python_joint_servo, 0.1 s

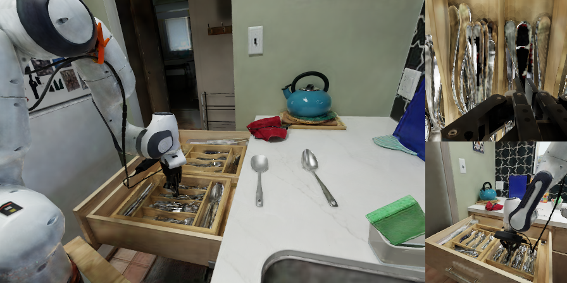R joints 10 16 3 -143 2 158 79, 454 104 -151, -2 3 -100, 94 35 -1, 9. Camera 6 -451 398, 72 55 -43, 57 -82 -8
arm.servo_j([0.167, 0.271, 0.049, -2.491, 0.034, 2.761, 1.387])
arm.gripper.move(0.009)

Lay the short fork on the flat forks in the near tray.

arm.servo_j([0.169, 0.292, 0.059, -2.497, 0.047, 2.799, 1.392])
arm.gripper.move(0.000)
